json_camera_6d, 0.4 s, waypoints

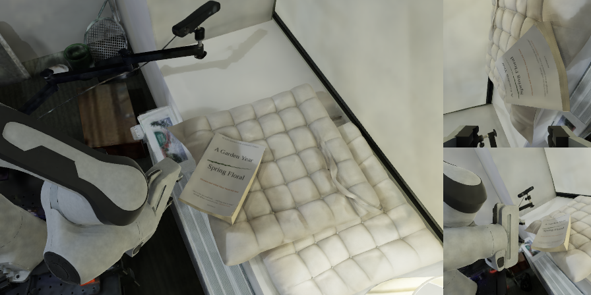R -105 88 780, 47 -34 81, -36 77 53, 59. Camera 938, 0 -52 -85
{"arm": {"position": [-0.105, 0.088, 0.780], "rotation": [0.802, 0.547, -0.242, -0.363, 0.767, 0.529], "gripper": 0.059}}

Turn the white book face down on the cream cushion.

{"arm": {"position": [-0.120, 0.129, 0.835], "rotation": [0.757, 0.568, -0.323, -0.149, 0.632, 0.761], "gripper": 0.062}}
